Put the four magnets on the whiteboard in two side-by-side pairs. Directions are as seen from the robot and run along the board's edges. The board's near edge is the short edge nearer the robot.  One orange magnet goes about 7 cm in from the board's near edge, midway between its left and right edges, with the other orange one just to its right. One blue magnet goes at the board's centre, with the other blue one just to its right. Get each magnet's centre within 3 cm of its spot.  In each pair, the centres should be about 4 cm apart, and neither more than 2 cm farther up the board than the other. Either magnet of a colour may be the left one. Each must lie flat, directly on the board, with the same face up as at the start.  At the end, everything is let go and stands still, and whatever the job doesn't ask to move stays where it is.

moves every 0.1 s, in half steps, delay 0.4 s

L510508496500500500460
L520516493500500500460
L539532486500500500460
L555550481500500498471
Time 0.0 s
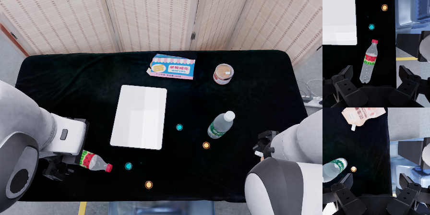C567 R561641269500600497491497400085e551553154 L436639277499600497492497400085e427554161

L567564475500498498486
L571572471
L571576471
L569576473
L567578475
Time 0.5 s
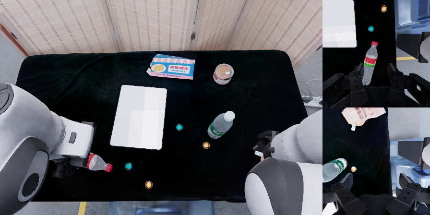C567 R561641269500600497491497400085e551553154 L441643276498600497490497401041e427554161

L565580477500496496500
L565582477
L563586477
L563586477
L563588477
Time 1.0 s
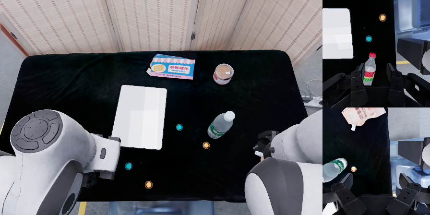C567 R561641269500600497491497400085e551553154 L452654272498600499490498401041e426554162

L563590477
L561590477496498498500
L559592477
L559594477496496498500
L557594477494496498500
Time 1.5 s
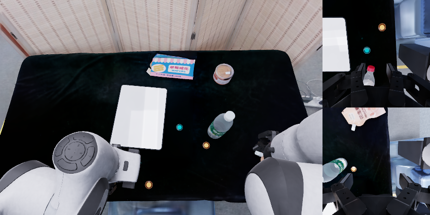C567 R561641269500600497491497400085e551553154 L463668268499600501489500401041e427551169

L557596477494496498500
L553594476494496498500
L547588478494494498500
L539578480494494498500
L533566484494494498500
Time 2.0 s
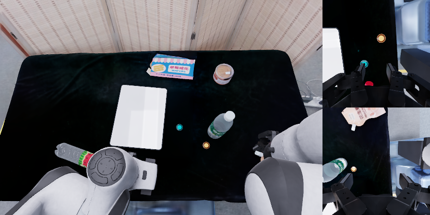C567 R561641269500600497491497400085e551553154 L472682265499600502488502401041e432547182

L527554487494496500500
L522546491
L520538497
L516532499
L512532501
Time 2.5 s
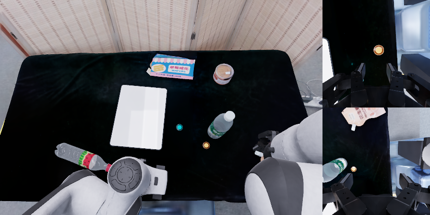C567 R561641269500600497491497400085e551553154 L478694262500600501489501401041e438546196

L512532501
L512534499
L512532499
L510526498
L508522500
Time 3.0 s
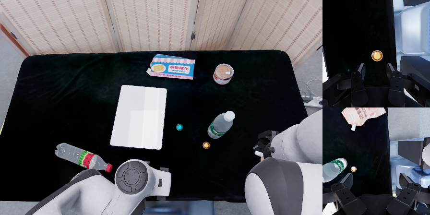C567 R561641269500600497491497400085e551553154 L481697261500600501488501401041e440546203

L506516500
L506514500
L504514500
L504514500
L504512500
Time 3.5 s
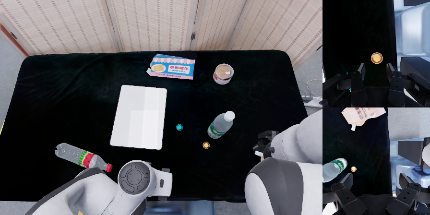C567 R561641269500600497491497400085e551553154 L481699261500600500489500401041e441547207

L502508500
hold
hold
L500496500
L498494500
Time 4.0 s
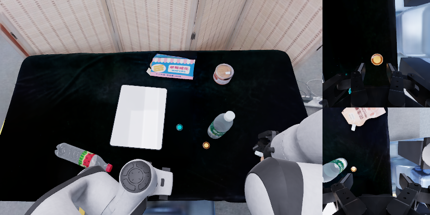C567 R561641269500600497491497400085e551553154 L482701261500600499490499401041e442547209

L498494500
L498496500
L498496500
L498496500
L498496500
L498496500
L498502498
L500508498
L500520496
L500532496
L498546494
L498556492
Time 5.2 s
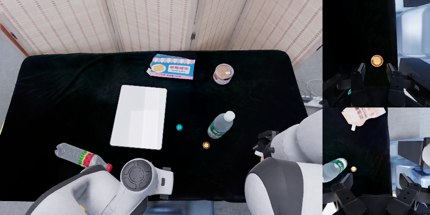C567 R561641269500600497491497400085e551553154 L483702261500600499490499401041e442548211

L498558492494498496500
L498554494494498496500
L502544494494498498500
L506536496494498500500
L508526498
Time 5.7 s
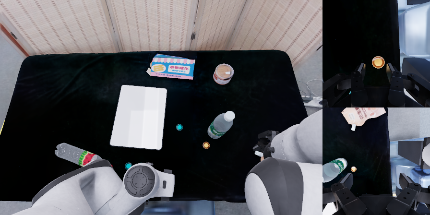C567 R561641269500600497491497400085e551553154 L482706261499600502489502401041e443549216

L510522502
L506518502
L504518502
L504516502
L504516500
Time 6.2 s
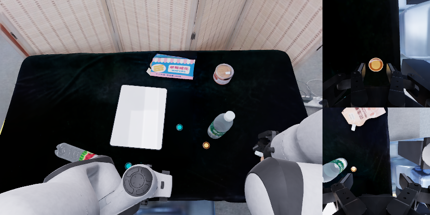C567 R561641269500600497491497400085e551553154 L482710260500600501490501401041e444551223

L504516500
L504516500
L504516500
L504512500
L504508500498500500494
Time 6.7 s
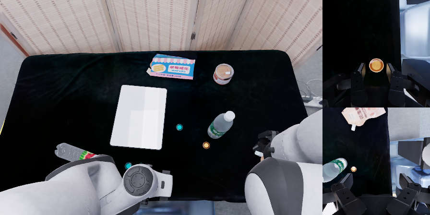C567 R561641269500600497491497400085e551553154 L482710260500600501490501401041e444552224

L502502502500500500494
L500498502502500500460
L500498498500500500465
L500498496500500500466
L498500492500500500474
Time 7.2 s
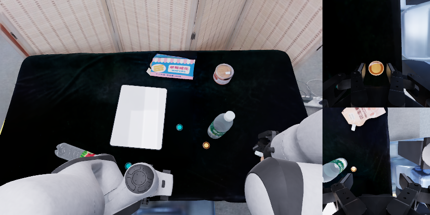C567 R561641269500600497491497400085e551553154 L483712261500600499490499400035e445553227

L498500492500500500474
L498500492500500500474
L498500492
L498500492
L498500492
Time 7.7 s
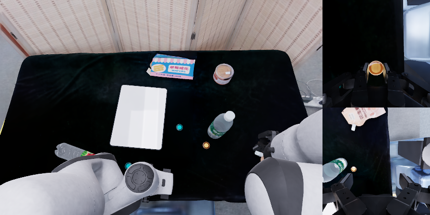C567 R561641269500600497491497400085e551553154 L483712261500600500490500400027e445553226

L498500492
L498490492
L498478492
L498464492
L494448496
L482440503
L474438509506504504490
L468448508506504504490
L468460506506502504490
L470470505506502504490
L472478503
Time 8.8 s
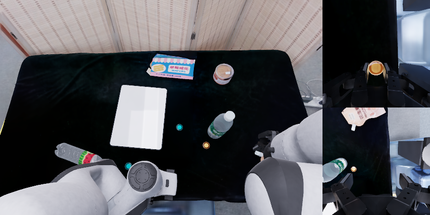C567 R561641269500600497491497400085e551553154 L487709259502600497491497400027e445551224

L474482503
L476482503
L480480505
L484482507
L492484508
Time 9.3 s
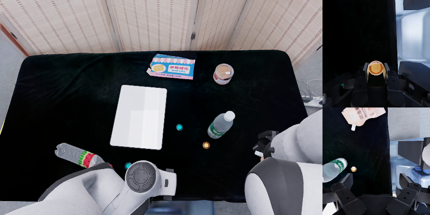C567 R561641269500600497491497400085e551553154 L485706260501600498491498400027e443549217

L498490506
L502496502
L504502500
L504506498
L504506498
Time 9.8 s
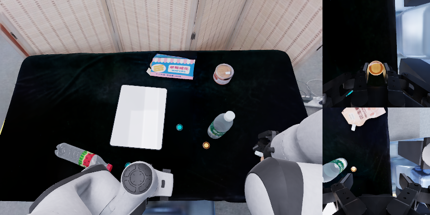C567 R561641269500600497491497400085e551553154 L482704260500600500490500401027e443548213

L504506498
L504506498
L504506498
L504506498
L504506498
L504506498
L499500512
L495494524
L488486551498502498490
L480478575
L474476593498504500490
L469476601
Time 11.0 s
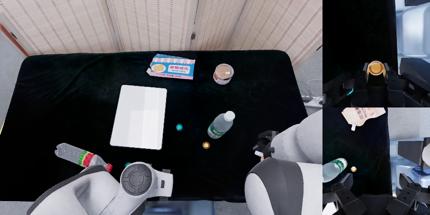C567 R561641269500600497491497400085e551553154 L482703261500600500490500401027e442548212

L469482603500506500490
L469488603500506500490
L469496601500508500490
L469502603498508502490
L469506605498510502490
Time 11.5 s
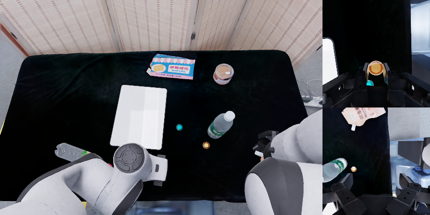C567 R561641269500600497491497400085e551553154 L478699273500600499488499401027e440548214

L469510607498510502490
L469514607500510502490
L467516607500508502490
L467522607500508504490
L467526603500508504490
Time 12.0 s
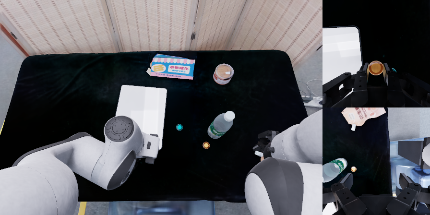C567 R561641269500600497491497400085e551553154 L471697291501600499484499401027e438550222

L476522579500506504490
L479528569500506504490
L481528561502506504490
L481526557502506504490
L484518545502504504490
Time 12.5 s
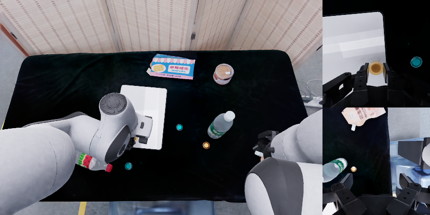C567 R561641269500600497491497400085e551553154 L466700305502600498481499402027e436554233

L486518539
L488518533504504504490
L489518531504504504490
L491512528504504504490
L493512528506502502490
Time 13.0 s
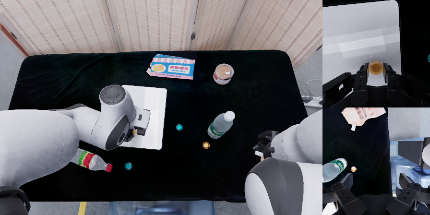C567 R561641269500600497491497400085e551553154 L464706313502600497480497402027e435559242

L495512526506502502490
L495510524506504502490
L495508522506504504490
L495508524506504504490
L495506524506502504490
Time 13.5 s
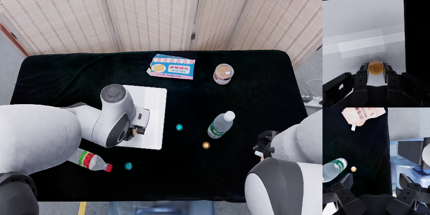C567 R561641269500600497491497400085e551553154 L463709314502600496480496402027e435561245

L497504524508502502490
L497504524508502502490
L497504524506502502490
L495504520506502504490
L495504520506502504490
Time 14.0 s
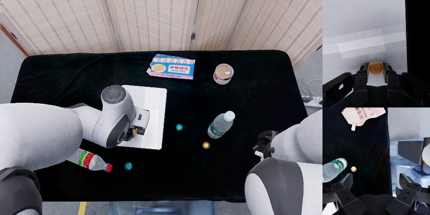C567 R561641269500600497491497400085e551553154 L463711314501600496479496402027e435562246

L497506518
L499504514
L502504508502498500515
L502504504500498500515
L500504500500498500515
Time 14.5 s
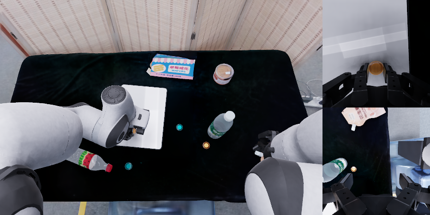C567 R561641269500600497491497400085e551553154 L463711316500600498477498403027e435562247

L500504500500498500510
hold
hold
hold
hold
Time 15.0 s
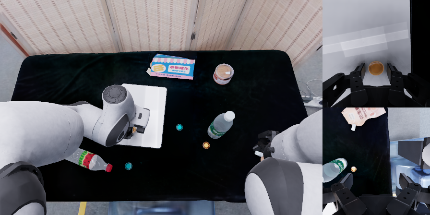C567 R561641269500600497491497400085e551553154 L462711317500600499478499402041e435563247

hold
hold
hold
hold
hold
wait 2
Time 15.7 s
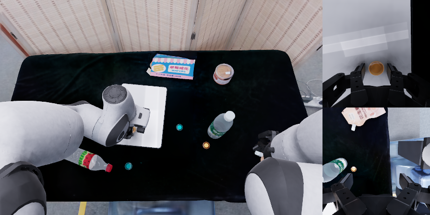C567 R561641269500600497491497400085e551553154 L463711317500600499479499402041e436563247

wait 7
L502486496
L502472496
L522454491502510500500
L543436486502518502500
L567428481506532502500
L577424476508542504500
L577428474510550506500
L569438471510554508500
L561446471512556509500
L555452473512558509500
L551456474512558507500
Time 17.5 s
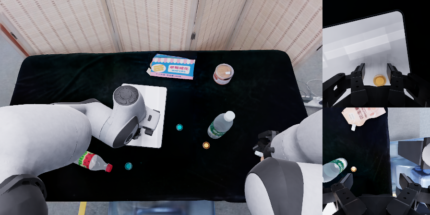C567 R561641269500600497491497400085e551553154 L474707316500600502466502406041e438561245

L551458478512558507500
L549462480514556507500
L549462480514556507500
L551464482514556505500
L551464482514558505500
